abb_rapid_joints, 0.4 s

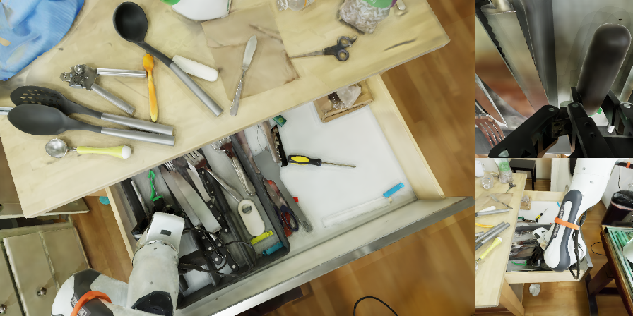R joints -27 51 39 -130 43 214 -58, 587 46 -154, 51 4 -86, -9 100 0, 28. Camera 533 -155 622, 15 -5 -99, -32 -95 0
MoveAbsJ [-26.6,50.7,39.4,-129.6,43.4,214.4,-58.0], vmax, fine, tool0;
g_MoveTo 27.8;

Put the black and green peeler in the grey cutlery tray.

MoveAbsJ [-26.8,50.0,39.5,-130.4,42.9,214.4,-57.4], vmax, fine, tool0;
g_MoveTo 0.4;
